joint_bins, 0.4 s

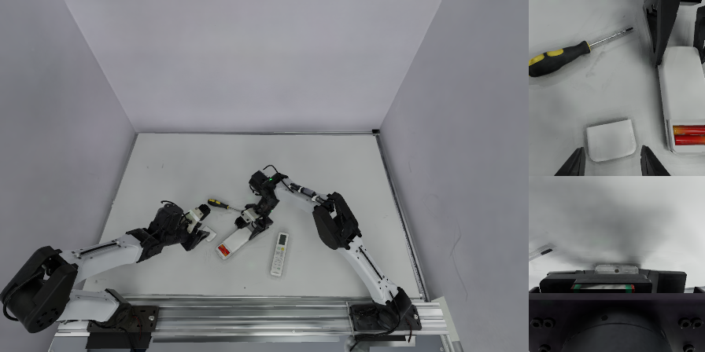R joints 43 151 124 -61 -49 -89, 283 36 16, -50 57 -65, -74 -67 -3, 54. L joints -34 81 31 1 10 9, 269 187 62, 44 -50 -74, -74 -68 2, 46. Camera -116 -25 964, 56 -1 -83, -1 -100 0

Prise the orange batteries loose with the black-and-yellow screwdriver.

128 128 128 128 128 128 34 165 160 162 99 191 200 121
